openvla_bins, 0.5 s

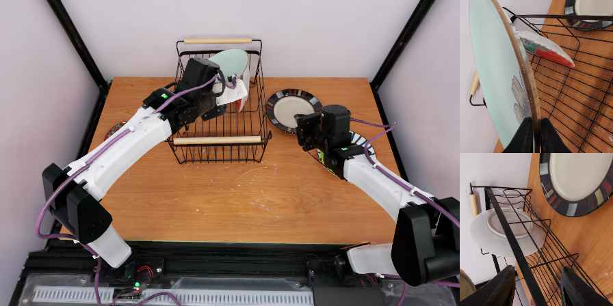R 210 -93 843, -28 -44 86, 18 85 49, 34. L -35 -164 760, 27 -34 90, 38 90 23, 5. Camera 851, -1 -52 -85

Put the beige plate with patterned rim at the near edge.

135 129 161 137 151 174 98 117 109 135 99 160 67 0
